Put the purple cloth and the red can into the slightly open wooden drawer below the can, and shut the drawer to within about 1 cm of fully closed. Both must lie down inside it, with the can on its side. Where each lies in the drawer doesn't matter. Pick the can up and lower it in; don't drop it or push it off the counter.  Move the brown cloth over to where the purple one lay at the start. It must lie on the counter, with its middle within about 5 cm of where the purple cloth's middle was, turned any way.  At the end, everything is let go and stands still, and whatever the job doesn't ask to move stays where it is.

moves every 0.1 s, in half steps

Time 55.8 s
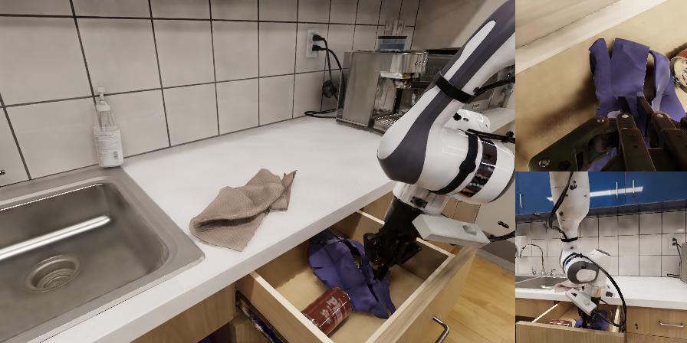C525 R562616366471595492409470473013e613462314

R519526509
R519526509
R518526507
R518526507
R518526507
R518526507500500496524
R518526507500500496524
R518526507500500496523
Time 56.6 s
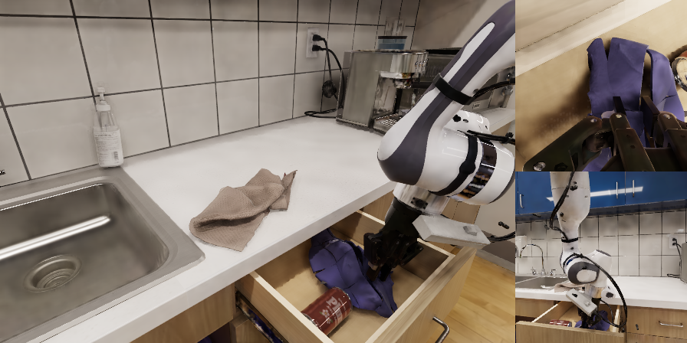C525 R562617367471595491409470473022e613463314

R516522507500500496514
R510516507
R506512502
R502510502
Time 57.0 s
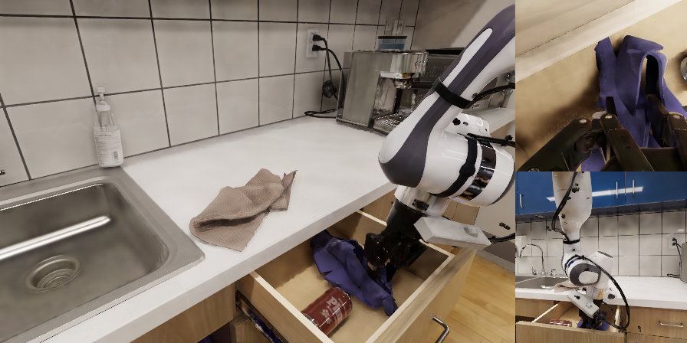C525 R564619367472596491408470473036e613464315

R500508500
R500508500
R500508500
R500508500
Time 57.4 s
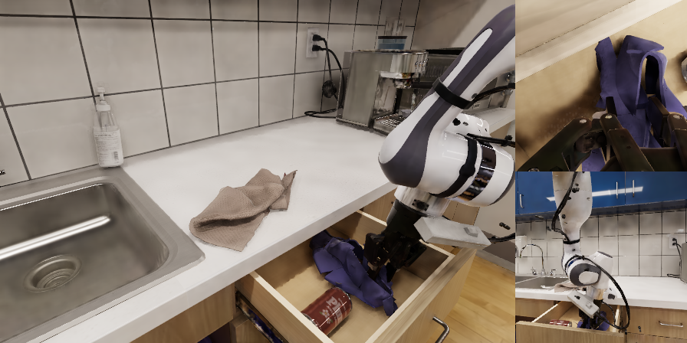C525 R564619367472596491408470473036e613464315

R500508500
R504498500
R506488502
R514460503
R520432505
